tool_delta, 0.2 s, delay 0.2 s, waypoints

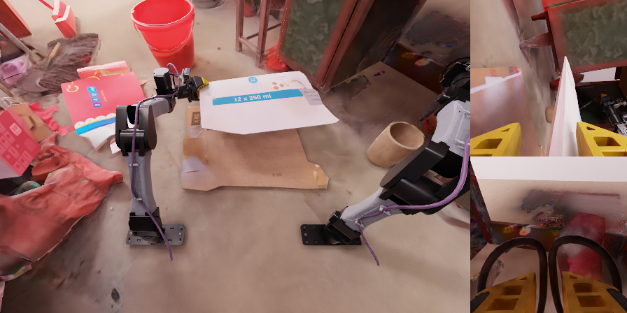R 678 387 514, 65 18 74, 75 0 -67, 14. L -132 598 706, 93 9 37, 15 -98 -14, 36. Camera 770, -1 86 51, 100 1 0

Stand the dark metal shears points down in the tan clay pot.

R430500497500497500486 L500500500500500500464
